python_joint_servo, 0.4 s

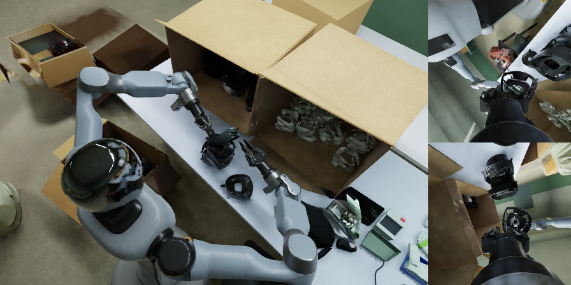R joints -151 -36 86 82 -70 -27 58, 540 -75 269, 25 96 10, -94 22 26, 23. L joints -52 -47 98 -82 72 -33 -68, 450 12 320, -27 -91 -32, 68 5 -73, 10. Camera -16 -362 1276, 40 33 -85, 63 -78 0
right.servo_j([-2.629, -0.630, 1.509, 1.436, -1.224, -0.467, 1.006])
right.gripper.move(0.023)
left.servo_j([-0.901, -0.814, 1.704, -1.423, 1.263, -0.583, -1.182])
left.gripper.move(0.010)

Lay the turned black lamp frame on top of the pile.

right.servo_j([-2.624, -0.684, 1.514, 1.452, -1.228, -0.471, 0.945])
left.gripper.move(0.000)
